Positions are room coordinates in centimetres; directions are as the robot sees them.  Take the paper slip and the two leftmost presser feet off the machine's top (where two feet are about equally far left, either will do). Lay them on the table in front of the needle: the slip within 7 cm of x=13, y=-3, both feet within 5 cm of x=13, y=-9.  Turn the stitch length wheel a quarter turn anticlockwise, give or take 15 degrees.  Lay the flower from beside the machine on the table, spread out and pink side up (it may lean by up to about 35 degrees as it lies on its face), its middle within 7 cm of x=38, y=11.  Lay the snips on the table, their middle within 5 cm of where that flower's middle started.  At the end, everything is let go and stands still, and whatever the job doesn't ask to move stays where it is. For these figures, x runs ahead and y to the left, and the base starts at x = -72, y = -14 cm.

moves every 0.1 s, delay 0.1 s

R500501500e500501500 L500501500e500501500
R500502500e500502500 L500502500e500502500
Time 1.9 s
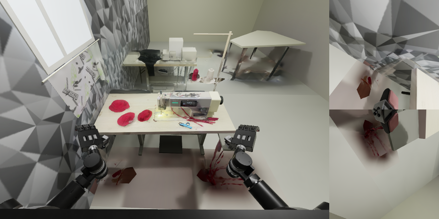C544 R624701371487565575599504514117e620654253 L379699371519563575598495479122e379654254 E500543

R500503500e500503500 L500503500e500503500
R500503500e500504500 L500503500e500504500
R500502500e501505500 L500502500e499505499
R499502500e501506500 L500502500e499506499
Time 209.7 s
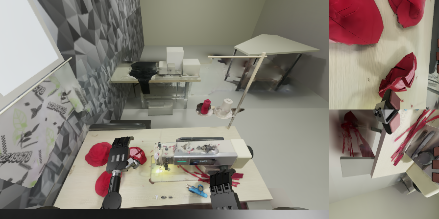C543 R574695296471574561569471567106e586626172 L448706357576530558565467432117e402657229 E500543

L500488499
L500486498
L500491499
L501491499
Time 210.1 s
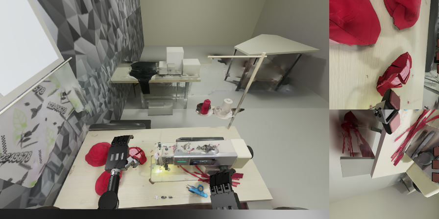C543 R574695296471574561569471567106e586626172 L448701357576530558565467432117e404656226 E500543

L501488498
L500487498
L500491499
L500497499
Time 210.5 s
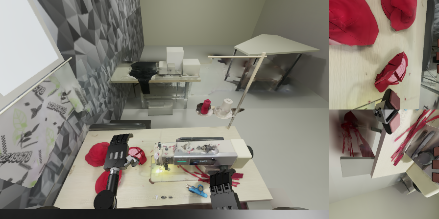C543 R574695296471574561569471567106e586626172 L448696356576530558565467432117e406656223 E500543

hold
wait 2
L504496504494497499500
L508493508487494498500
L510491509486493496492
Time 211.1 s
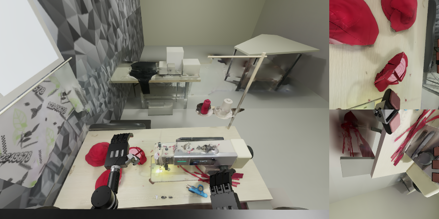C543 R574695296471574561569471567106e586626172 L449695357574535558568463436117e413653223 E500543

L510490509486492495492e557474510
L511490509486492495500e539481519
L513489510487493495500
L512489510486493496493
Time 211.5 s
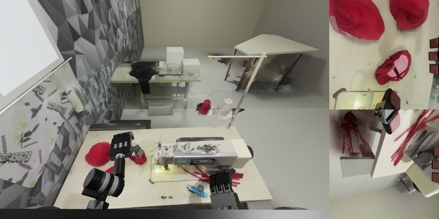C543 R574695296471574561569471567106e586626172 L453692361569545557572448454109e435644228 E500543

L511490510486493496493e507497538
L511489511487493496500e498501544
L510489512487493498495
L510489512487493498492
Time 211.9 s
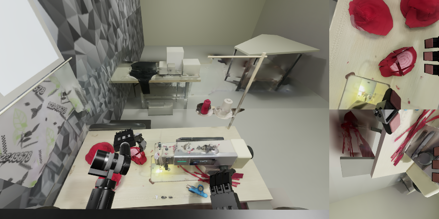C543 R574695296471574561569471567106e586626172 L457689364565554554573436475100e440641244 E500543

L510488512487494498500e497490553
L505492509493497499500e496494532
L500496505
hold
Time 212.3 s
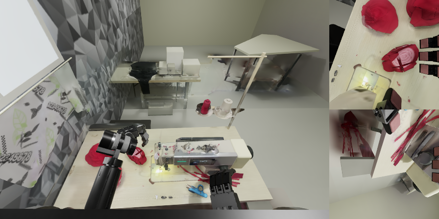C543 R574695296471574561569471567106e586626172 L460685368563560550573432489094e439638259 E500543

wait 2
L497499492499508500500
L493498485498515500500
L490499483498516499500e467523492
L491499482499516499500e457525498
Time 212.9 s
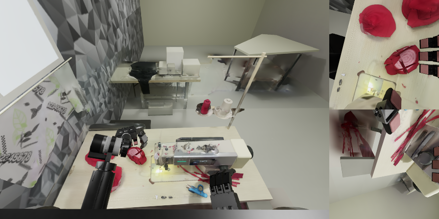C543 R574695296471574561569471567106e586626172 L458685363570561538570432480094e435642257 E500543

L490499483499517500500
L490499483498517500500
L489498484499517500505e424516526
L487499484499517501505e425508527
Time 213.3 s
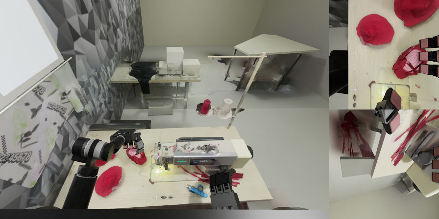C543 R574695296471574561569471567106e586626172 L456684355578560517562430464095e412651260 E500543

L487499484499517501500
L488498485499518500500
L490503487499515500500e446492521
L490506491499511501500
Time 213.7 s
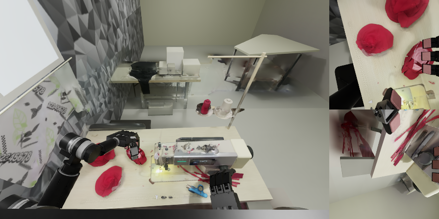C543 R574695296471574561569471567106e586626172 L452684348580560495550429450098e385652269 E500543

L493512495499507501500
L496518499500504500500e476494507
L498516500e477493509
L496511501
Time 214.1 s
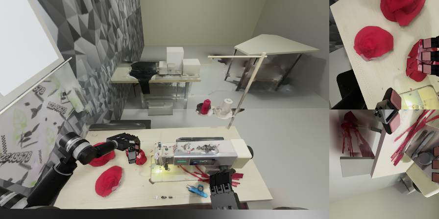C543 R574695296471574561569471567106e586626172 L450689346579560487545429446098e373649273 E500543

L499509500
L500509500e487493510
L500508500e483490514
L497507501
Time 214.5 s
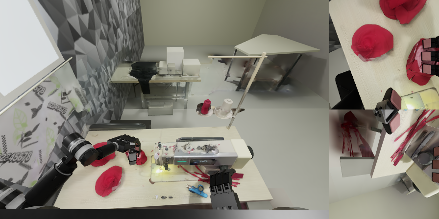C543 R574695296471574561569471567106e586626172 L450693346579560487545429446098e369647276 E500543

L502504503500494501500
L507502505500487500500e514500508
L510500505500486500500e518500508
L509500506500487501500
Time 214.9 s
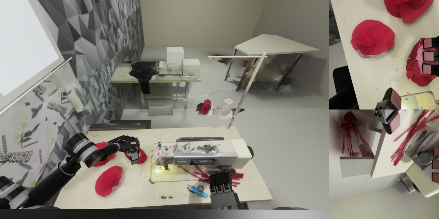C543 R574695296471574561569471567106e586626172 L451694348580560498552429453098e371647278 E500543

L510500506500486500500
L510500506500485500500
L510500506500486500500
L510500506500486500500
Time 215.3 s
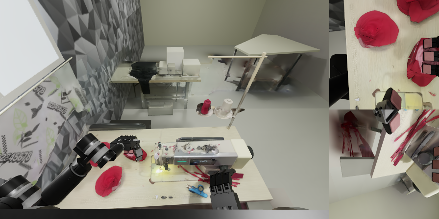C543 R574695296471574561569471567106e586626172 L455694351578561515562429465098e383648279 E500543

L510500506500485500500
L510500505500486500500
L510500505500486500500
L510500506500486500500
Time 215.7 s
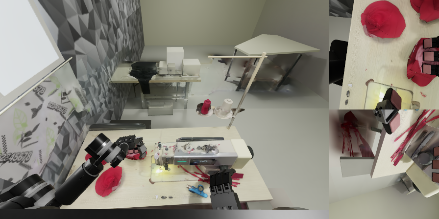C543 R574695296471574561569471567106e586626172 L459694353573560533568429480098e395648279 E500543

L510500506500486501500
L510500506500486501500
L511499506500486500500
L510499506500486500500
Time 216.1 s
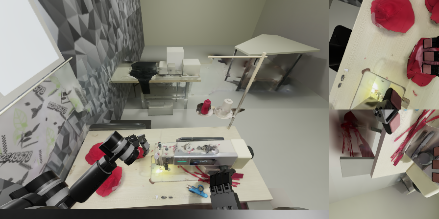C543 R574695296471574561569471567106e586626172 L462695356563561548571430495098e408645281 E500543

L510500506499486500500
L510500506499485500500
L511499505500485500500
L511499506500486500500
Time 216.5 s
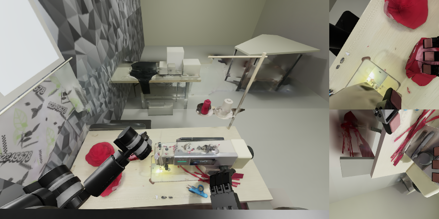C543 R574695296471574561569471567106e586626172 L466695359551561561570430512098e419639283 E500543

L506492502500494500500
L501483498500502500500
L498482498500504500500e487500509
L498482498500504500500e486499511
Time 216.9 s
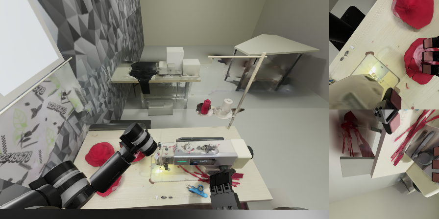C543 R574695296471574561569471567106e586626172 L468690359547561564569430517098e424636286 E500543

L497481499501504500500
L498482498500504500500
L499490499
L500497501
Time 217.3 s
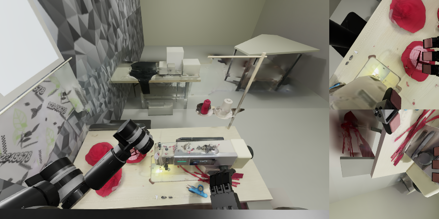C543 R574695296471574561569471567106e586626172 L468683358550561561570430513098e420636289 E500543

hold
hold
R498499498500499508500 L493493500
R496499497499498516500 L486485500
R497498496498498518500 L483486502502500499500
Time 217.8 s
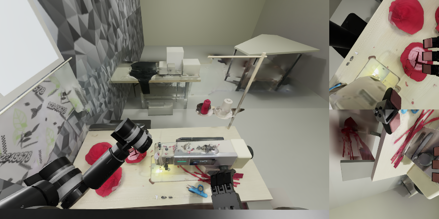C543 R574695295464571561571478567106e589625171 L466680358550561561570430513098e418636289 E500543

R497498496498498518500 L483489503
R497498497498498517500 L482496503506502499495
R497498497498498517500 L482501505511504498495
R497499496498498518500 L481506505511505497495
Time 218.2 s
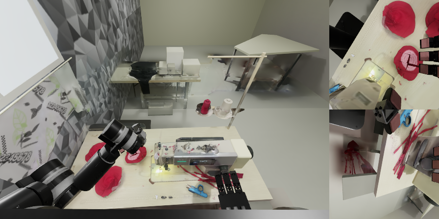C543 R572694294444559558572501570106e598625168 L459677360553555564569428505093e410639288 E500543

R497499496498499518500 L480507505510505497494e462516486
R497499497498499518500 L480508505510505498495
R497499497498498518500 L480508506511505498494
R497499498499498517500 L480508505511505498496
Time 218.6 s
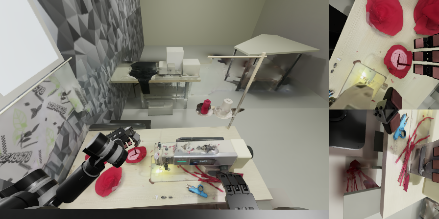C543 R570694292428542555567523570106e607626167 L451679363561541568565425487081e394646282 E500543

R497500498499498517500 L480508505510505498494
R497501499498498518500 L480508505510505498496
R497501499498498518500 L480508505511505498494
R497502500498498517500 L480509505510505498496
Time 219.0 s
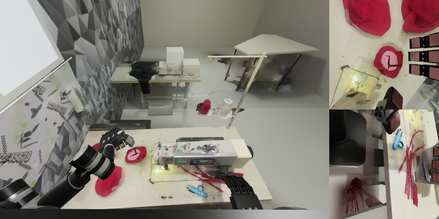C543 R568694291417521552556543571106e617628169 L443681366568527569560426470070e378650274 E500543

R497504502498498518500 L480509505510505498494
R496505504500498510500e506508508 L479508506511505498496
R496506505e498506506 L479508505510505499494
R495508507503499492484 L487506502505502500500
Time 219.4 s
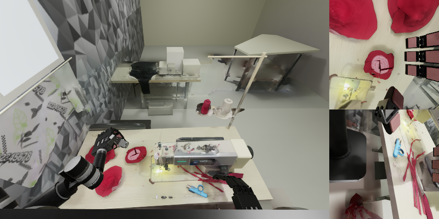C543 R567695292413506549544553572106e622631172 L435684369574513566554430453059e365650266 E500543

R494510510505498484484 L496503500
R493512514505498483490
R493514517504498483488
R492515518504498483490
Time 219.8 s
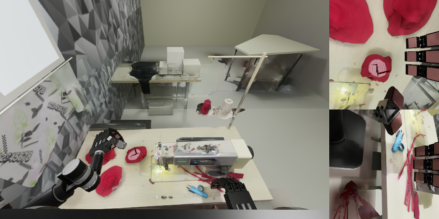C543 R564701297415522548553537576078e617635176 L433685369574511566554431451059e361650264 E500543

R492515518505498483487
R493515518505498483490
R493516519505498483488
R492516519505498482489
